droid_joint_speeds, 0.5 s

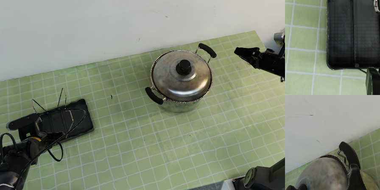R joints -40 103 -60 85 65 -72, 412 -397 192, 80 49 -34, 8 -65 -75, 41. L joints 1 78 -37 1 25 -9, 300 306 101, 44 3 -90, 14 -99 4, 3. Camera 22 52 831, 44 -11 -89, -24 -97 0

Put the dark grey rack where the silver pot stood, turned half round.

[0.00, 0.00, 0.00, 0.00, 0.00, 0.00, 0.59, 0.00, 0.01, 0.01, 0.00, -0.02, 0.02, 0.61]
